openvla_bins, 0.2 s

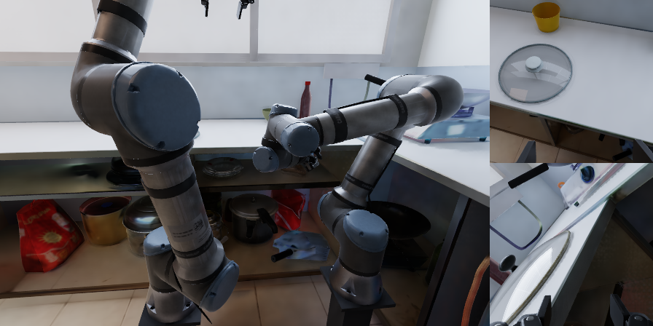R 255 -46 931, 65 -12 75, 45 85 -26, 58. L -61 -395 664, -23 51 83, 94 -12 33, 88. Camera 935, 0 -94 -35

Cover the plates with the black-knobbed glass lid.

128 111 136 112 141 114 170 128 128 128 128 128 128 255
